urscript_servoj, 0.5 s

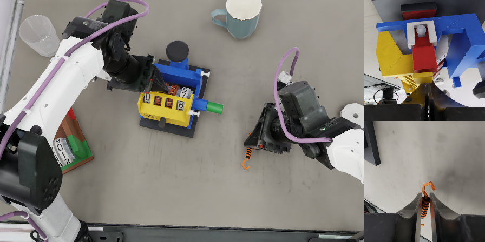R joints 29 87 40 -11 -17 43, 244 -85 33, 29 51 -81, -8 -83 -55, 12. L joints -17 107 89 -66 15 -94, 339 120 120, 2 -27 -96, 97 -24 9, 0. Camera 14 6 891, 31 8 -95, 3 -100 -7
servoj([0.5023, 1.5099, 0.7020, -0.1910, -0.2951, 0.7502]) # right
rq_move(220) # right
servoj([-0.2954, 1.8629, 1.5523, -1.1437, 0.2558, -1.6395]) # left
rq_move(255) # left

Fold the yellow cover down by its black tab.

servoj([0.5023, 1.5300, 0.6984, -0.1739, -0.2951, 0.7502]) # right
rq_move(255) # right
